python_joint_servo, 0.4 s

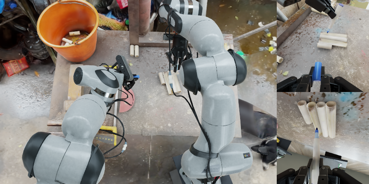R joints -9 43 -4 -84 11 72 -11, 461 -354 132, -75 32 -58, -20 -94 -26, 18. L joints -59 21 23 -122 -85 144 117, 483 -140 139, 8 -67 -74, -99 -10 -1, 17. Camera 3 -8 1372, 31 -10 -95, -30 -95 0
right.servo_j([-0.164, 0.751, -0.063, -1.466, 0.196, 1.256, -0.198])
right.gripper.move(0.018)
left.servo_j([-1.031, 0.374, 0.405, -2.124, -1.486, 2.521, 2.044])
left.gripper.move(0.017)

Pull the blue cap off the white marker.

right.servo_j([-0.211, 0.568, -0.003, -1.665, 0.205, 1.417, -0.508])
right.gripper.move(0.000)
left.gripper.move(0.000)
